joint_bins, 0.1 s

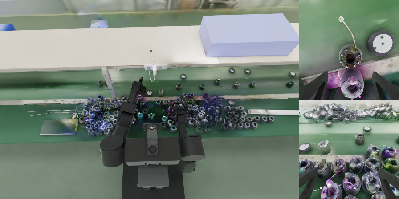R joints 3 4 -1 -106 -6 -1 32, 448 -223 135, 95 1 -33, 0 -100 -3, 99. L joints 48 3 -16 44 10 -2 -76, 620 90 78, 25 -7 -96, -28 -96 -1, 71. Camera -195 6 1341, 50 0 -87, -3 -100 -2

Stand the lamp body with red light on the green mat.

128 128 128 128 128 128 128 252 128 128 128 126 128 128 129 181
